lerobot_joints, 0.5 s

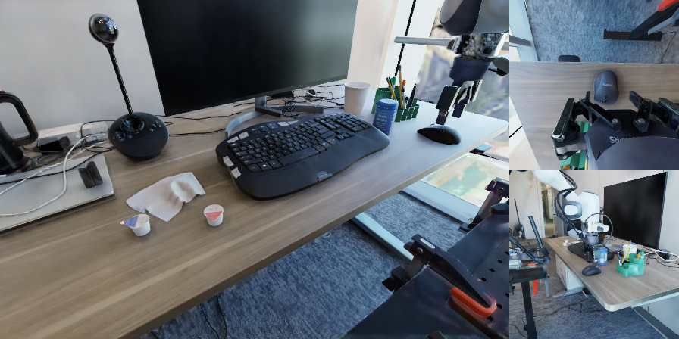R joints -15 43 -16 -101 17 142 -45, 567 -325 54, 0 1 -100, -7 100 1, 88. Camera 251 451 327, 75 -39 -53, -49 -87 -4
{"j1.pos": -15.4, "j2.pos": 42.9, "j3.pos": -15.6, "j4.pos": -101.4, "j5.pos": 17.4, "j6.pos": 142.1, "j7.pos": -45.0, "grip.pos": 100}

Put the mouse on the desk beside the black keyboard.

{"j1.pos": -16.0, "j2.pos": 49.1, "j3.pos": -14.4, "j4.pos": -98.5, "j5.pos": 18.8, "j6.pos": 145.5, "j7.pos": -45.0, "grip.pos": 100}
